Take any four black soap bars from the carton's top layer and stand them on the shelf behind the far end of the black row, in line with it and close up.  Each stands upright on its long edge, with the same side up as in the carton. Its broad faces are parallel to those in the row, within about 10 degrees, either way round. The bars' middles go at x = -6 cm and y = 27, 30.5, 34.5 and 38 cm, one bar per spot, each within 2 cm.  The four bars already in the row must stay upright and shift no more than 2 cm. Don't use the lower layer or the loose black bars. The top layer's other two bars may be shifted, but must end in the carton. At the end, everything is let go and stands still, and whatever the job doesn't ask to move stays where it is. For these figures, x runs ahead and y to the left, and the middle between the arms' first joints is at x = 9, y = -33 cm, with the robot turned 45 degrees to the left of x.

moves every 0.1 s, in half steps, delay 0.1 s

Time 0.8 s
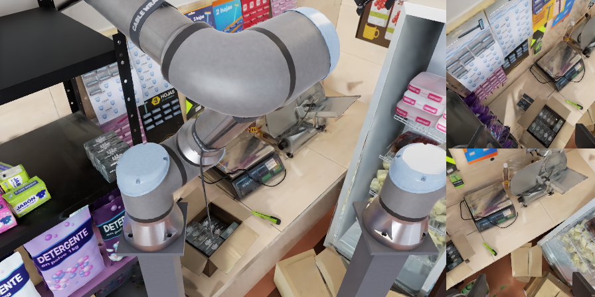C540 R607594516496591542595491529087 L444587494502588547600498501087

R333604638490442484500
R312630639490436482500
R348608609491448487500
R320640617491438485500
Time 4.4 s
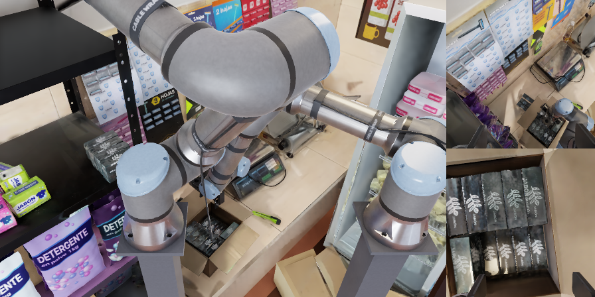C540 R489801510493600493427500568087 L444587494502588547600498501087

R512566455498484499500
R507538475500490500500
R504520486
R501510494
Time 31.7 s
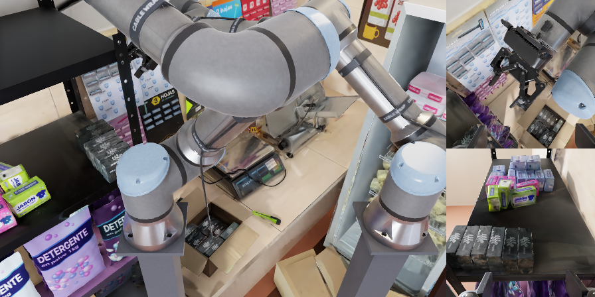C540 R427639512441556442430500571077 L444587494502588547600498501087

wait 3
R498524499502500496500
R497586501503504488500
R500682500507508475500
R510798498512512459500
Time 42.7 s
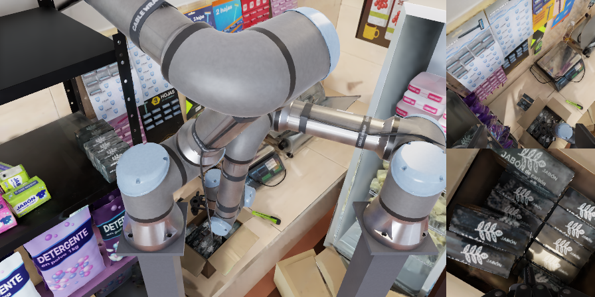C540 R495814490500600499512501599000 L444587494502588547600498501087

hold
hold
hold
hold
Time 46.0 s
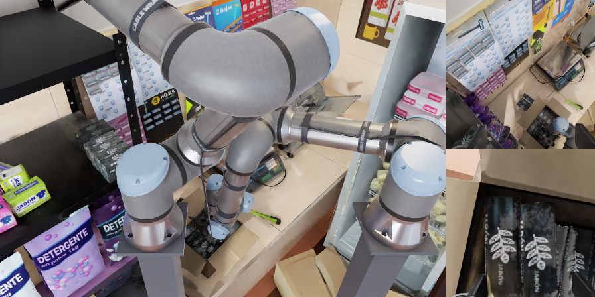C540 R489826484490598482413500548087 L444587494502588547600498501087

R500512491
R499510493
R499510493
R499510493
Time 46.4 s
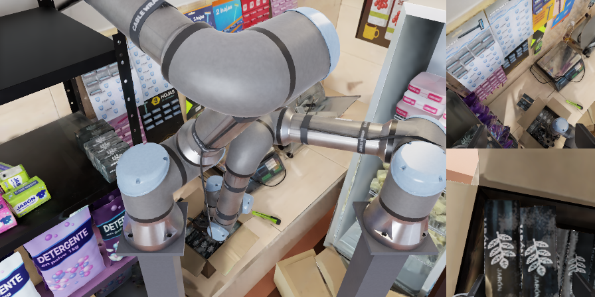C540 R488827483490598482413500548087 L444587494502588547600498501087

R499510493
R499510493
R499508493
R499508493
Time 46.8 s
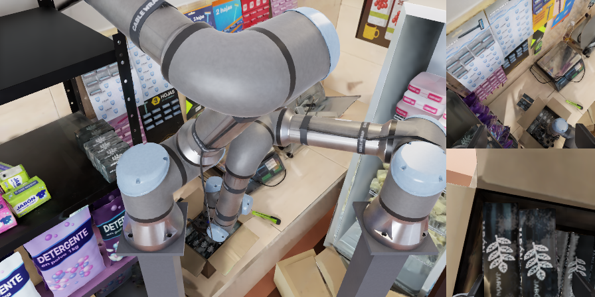C540 R487828483490598482413500548087 L444587494502588547600498501087

R499508493
R499508493
R499510493
R501508494
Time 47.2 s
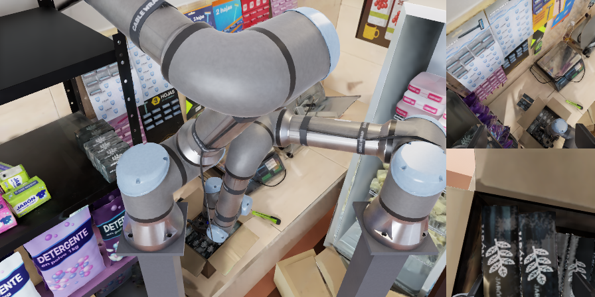C540 R487828482490598482413500548087 L444587494502588547600498501087

R502508495
R503506497
R503506497
R503504497
R503504497
R503502499
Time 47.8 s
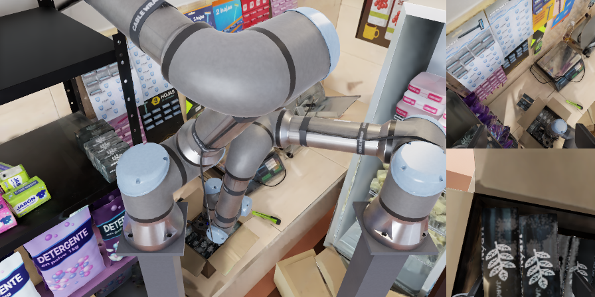C540 R487829482490598482413500548087 L444587494502588547600498501087

hold
hold
hold
R500500500500500500460
R500500500500500500460
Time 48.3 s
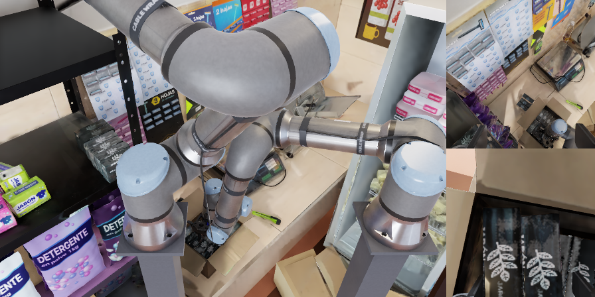C540 R487829481490598482413500548087 L444587494502588547600498501087

R500500500500500500460
hold
R500500500500500500460
R500500500500500500460
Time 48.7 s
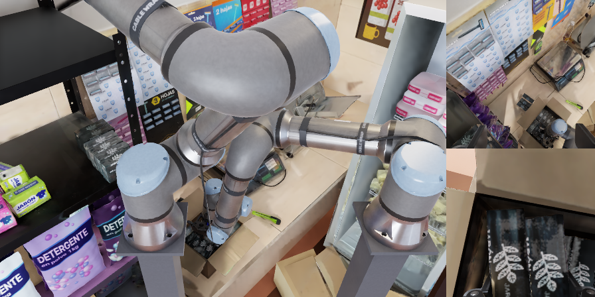C540 R487829481490598482413500548070 L444587494502588547600498501087

R500500500500500500460
R500500500500500500460
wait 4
R500462504
R501424507
R501386512
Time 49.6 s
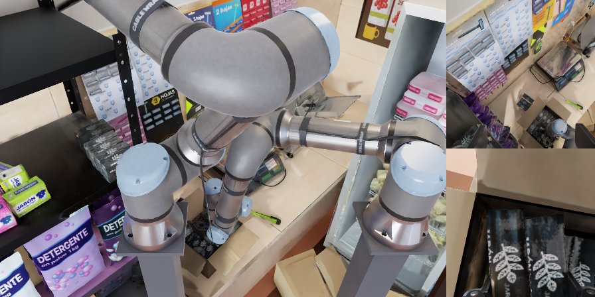C540 R488828481491598481412501548070 L444587494502588547600498501087

R499360517
R495346522499502502490
R490340526498502504490
R469338539494506508490
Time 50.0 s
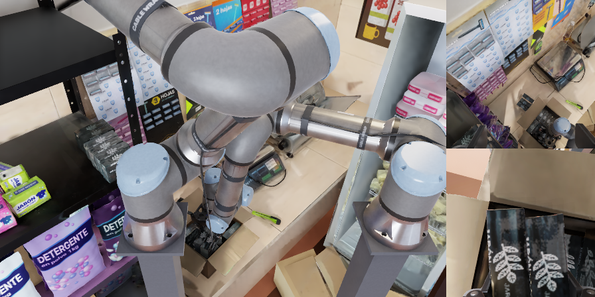C540 R488813483491598481413501549070 L444587494502588547600498501087

R453338551489508510490
R435340563485512513490
R444378552488510512490
R437378557485510513490
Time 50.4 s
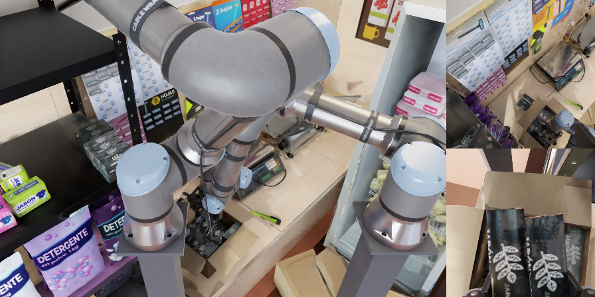C540 R483795488487597478414500551070 L444587494502588547600498501087

R427376564485512513490
R420364571485514515490
R434390558488510512490
R431384561487512514490
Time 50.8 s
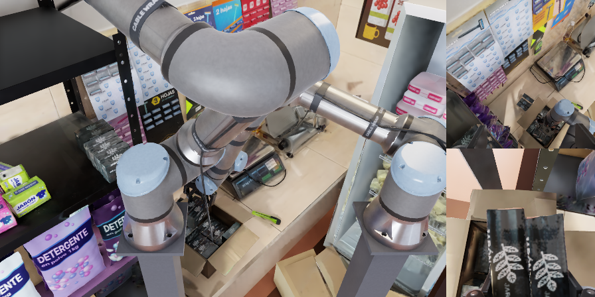C540 R474779496480594472417498556070 L444587494502588547600498501087

R427378564485512515490
R418366571484514517490
R434390558487512514490
R430384563485512513490
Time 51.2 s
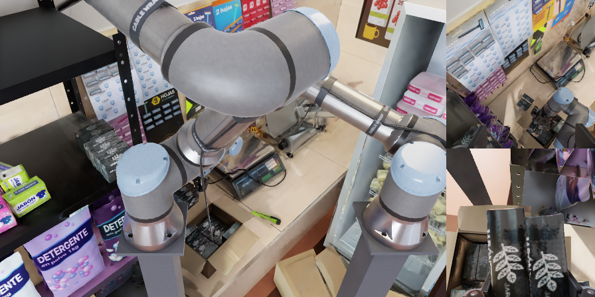C540 R467767502474591468420498559070 L444587494502588547600498501087

R427378566485512515490
R420364571484514517490
R434388558487510514490
R431382561485512513490
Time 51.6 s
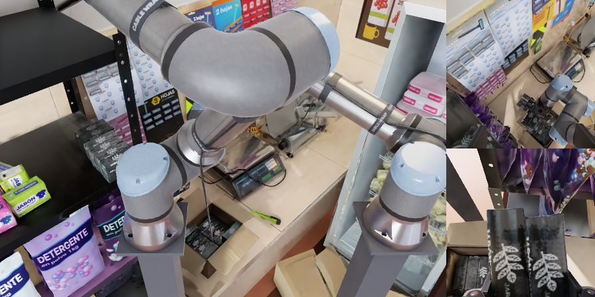C540 R458754510467587464423497564070 L444587494502588547600498501087

R427376564485512513490
R420364571485514515490
R434388558487512514490
R431380561487512514490
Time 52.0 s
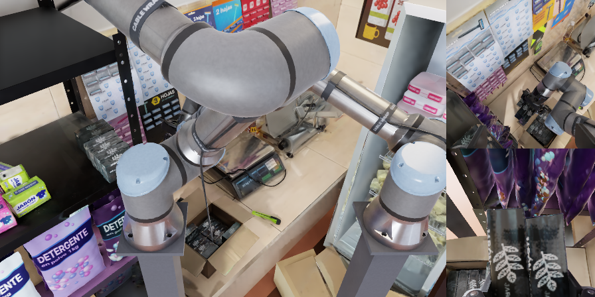C540 R450740517461583461426497568070 L444587494502588547600498501087

R427374564485512515490
R419362569484514517490
R410354563482514516490
R403350555482514516490
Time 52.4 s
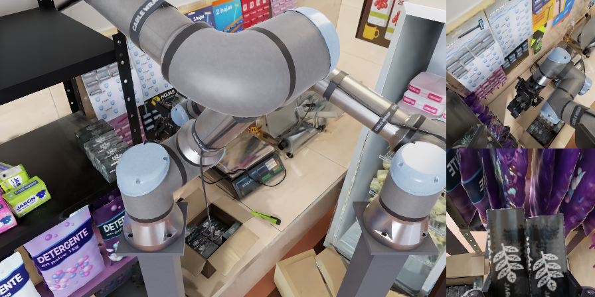C540 R441725525453578458430497572070 L444587494502588547600498501087

R424384538486510511490
R417384518489508510490
R411382502490508508490
R399376476492506507490
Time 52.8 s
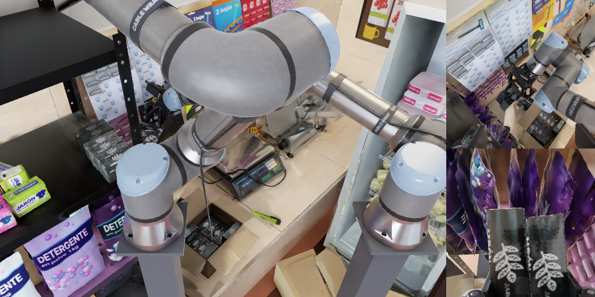C540 R431710530447572456434498575070 L444587494502588547600498501087

R387370454493504506490
R383372434496504505490
R410404442
R409406433
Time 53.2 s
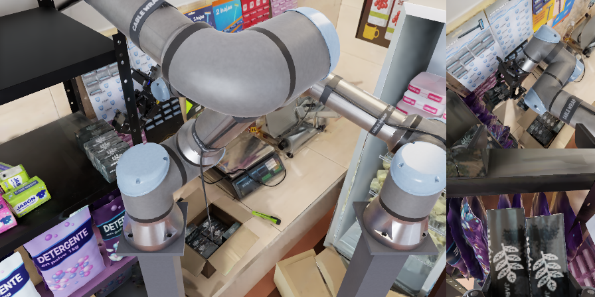C540 R418696526445570455436499577070 L444587494502588547600498501087

R406400427
R396390418
R416412434
R441434451
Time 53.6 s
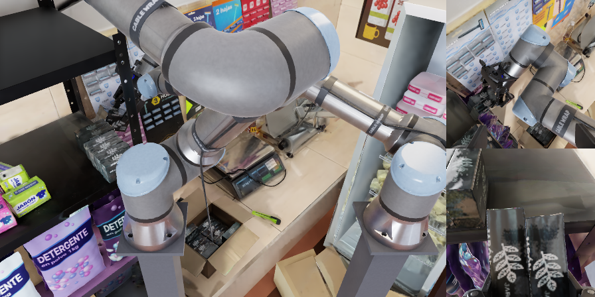C540 R405684516444569455436499577070 L444587494502588547600498501087

R465460471
R482478486
R490486493
R495490498
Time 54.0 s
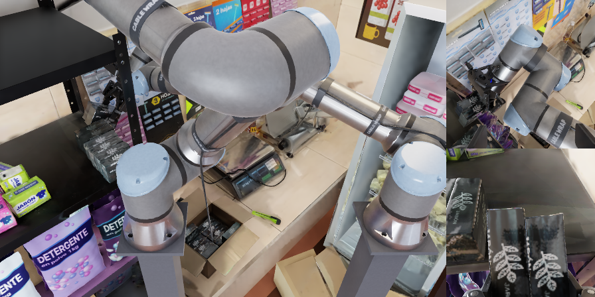C540 R401679513444569455436498577070 L444587494502588547600498501087

R496494498
hold
hold
hold
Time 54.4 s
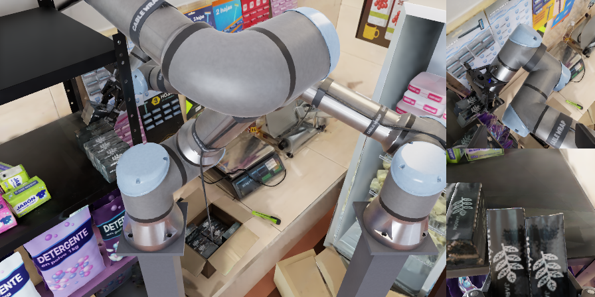C540 R401678512444569455436498577070 L444587494502588547600498501087

hold
R493502492
R485502485
R477502479
R472502474
R470500473
R470498473
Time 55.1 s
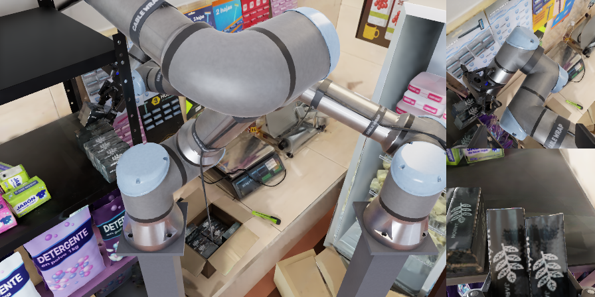C540 R398678510444569455436498577070 L444587494502588547600498501087

R472496474
R475498473
R477500474
R477504472
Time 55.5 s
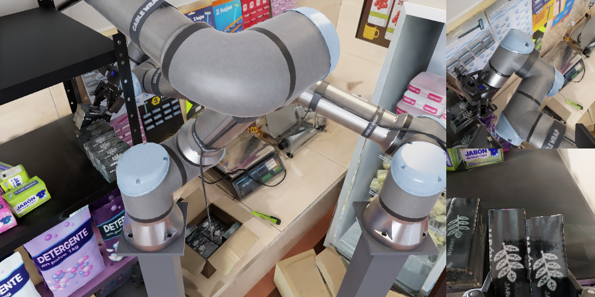C540 R395677507443569455436498577070 L444587494502588547600498501087

R477506474
R478506475
R482506481
R486508483
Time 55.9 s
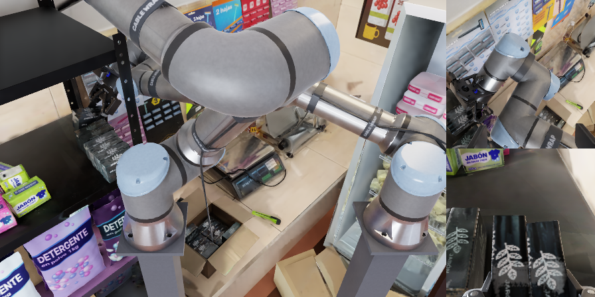C540 R392677504443569455436498577070 L444587494502588547600498501087

R485508485
R487506485
R487506485
R489506486
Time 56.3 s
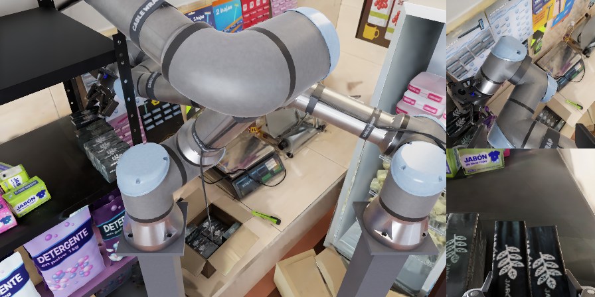C540 R390677502443569455436498577070 L444587494502588547600498501087

R489506486
R490506489
R490506489
R492506490
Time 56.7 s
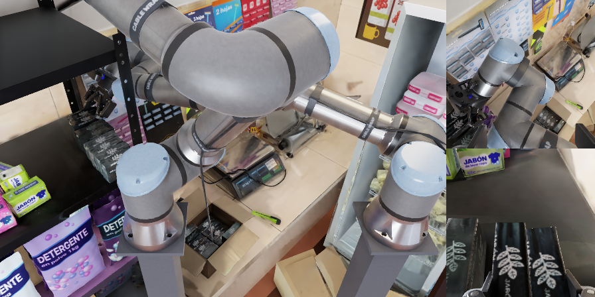C540 R389677501443569455436498577070 L444587494502588547600498501087

R493506490
R493506492
R494506493
R494506493
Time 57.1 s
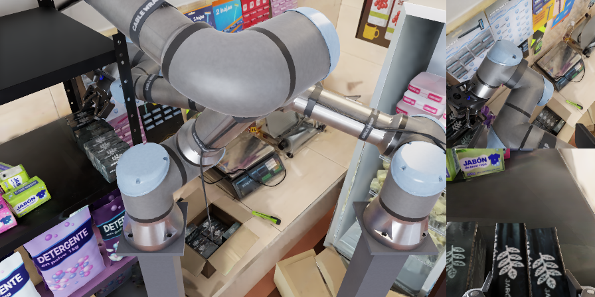C540 R388677500443569455436498577070 L444587494502588547600498501087

R494506493
R494506493
R494506493
R494506493
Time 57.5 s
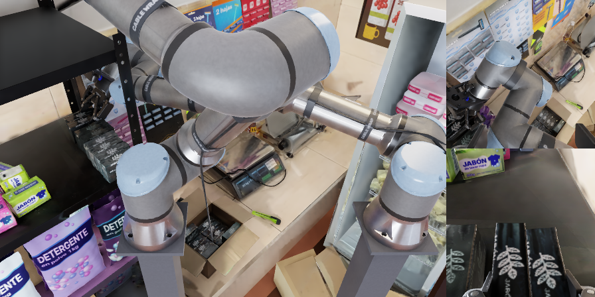C540 R387677499443569455436498577070 L444587494502588547600498501087

R494508493
R494508493
R496508494
R498508495
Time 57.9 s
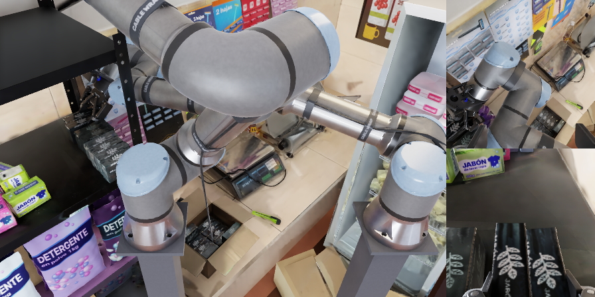C540 R386677499443569455436498577070 L444587494502588547600498501087

R498508495
R500508496
R499508497
R501508498
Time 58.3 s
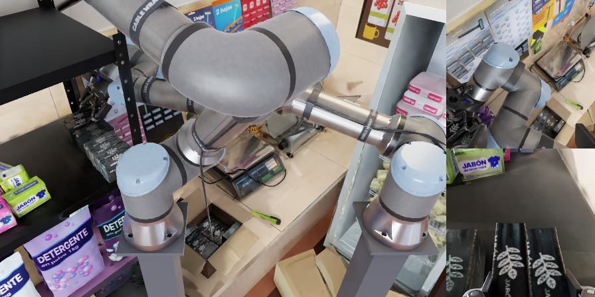C540 R386677498443569455436498577070 L444587494502588547600498501087

R501508498
R501508498
R501506498
R501506498499500497514
R503506499499500497507
R503506499499500497507
R503506499499500497507
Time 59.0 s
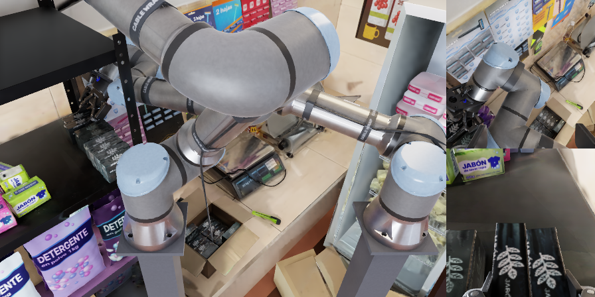C540 R386677498444569455436498577072 L444587494502588547600498501087

R502504501
hold
hold
hold
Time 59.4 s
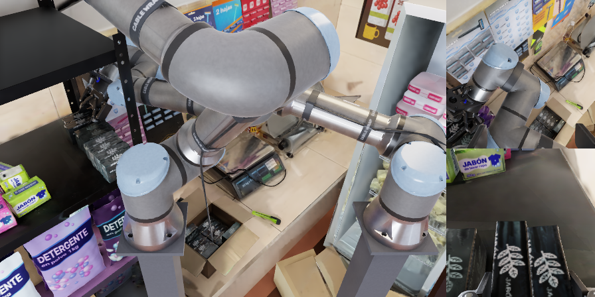C540 R386678498444570455436499577077 L444587494502588547600498501087

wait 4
R491494496494506499500
R483490490487514501500
R476484485478520499500
R470480480475524497500
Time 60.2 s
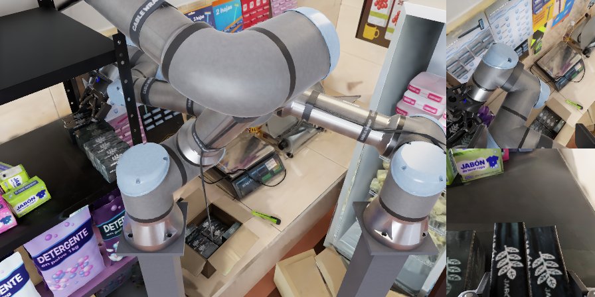C540 R385677498443569455438501579077 L444587494502588547600498501087

R467478476473526497500
R466476474471528496500
R466476474470528498500
R466476474470530498500
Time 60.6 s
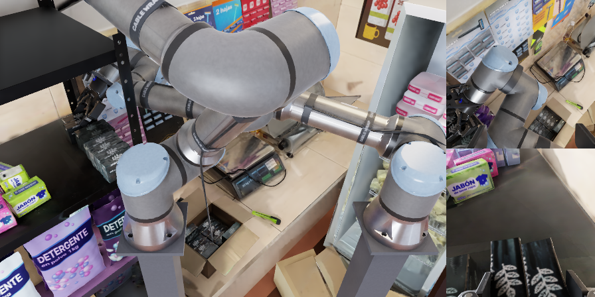C540 R382675496439564454447510584077 L444587494502588547600498501087

R475480473475524497500
R481484474477516496500
R494486475484506497500
R502482477489498500500
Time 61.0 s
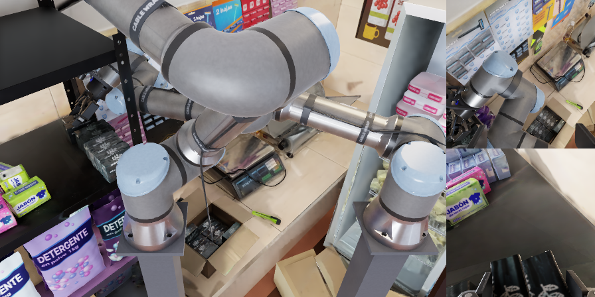C540 R379674493435560454456520588077 L444587494502588547600498501087

R511488476494492499500
R517492477496488500500
R519492478498486499500
R520492480498486499500
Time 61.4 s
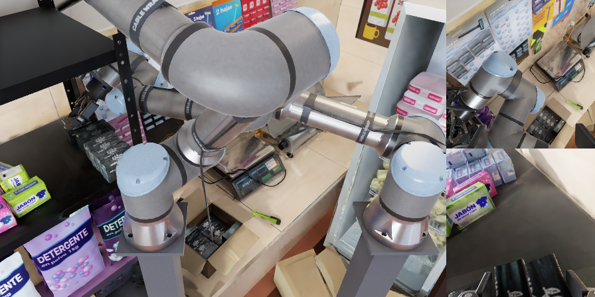C540 R380673491436559450455524586077 L444587494502588547600498501087

R515492485498488499500
R511492490498492499500
R518476508
R526456525
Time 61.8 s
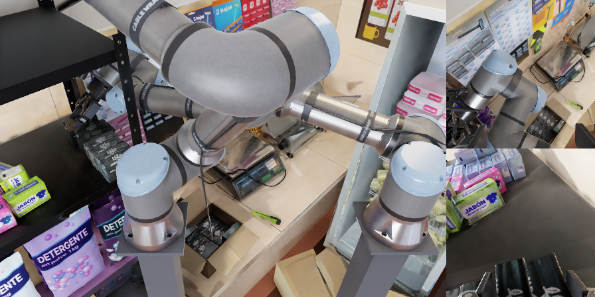C540 R382673489439559447451524583077 L444587494502588547600498501087

R549434542505492504500
R568418554509488509500
R587408561513482515500
R600402565517478516500
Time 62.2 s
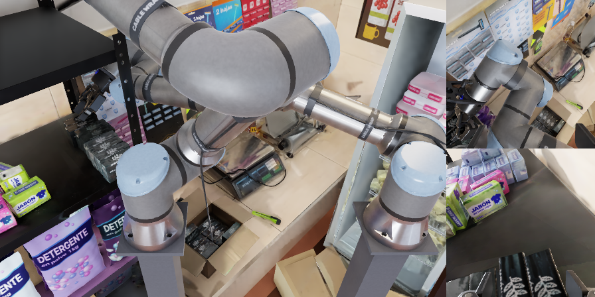C540 R387667493440559446448522582077 L444587494502588547600498501087

R608398566520474520500
R613396566521472521500
R615396565521470521500
R617396566521470521500
